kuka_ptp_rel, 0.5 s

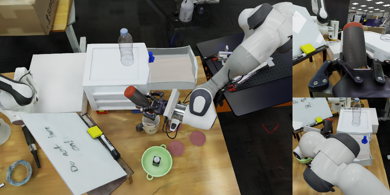R joints 58 43 -33 -98 -83 122 -50, 736 184 286, 76 -64 -9, -63 -77 9, 58. Camera 888 728 1255, -16 -49 -86, -95 32 0

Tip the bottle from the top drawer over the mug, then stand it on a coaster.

PTP_REL {A1 0.25, A2 -0.14, A3 -0.27, A4 -0.02, A5 0.50, A6 0.06, A7 -0.20}
GRIP(18.1)
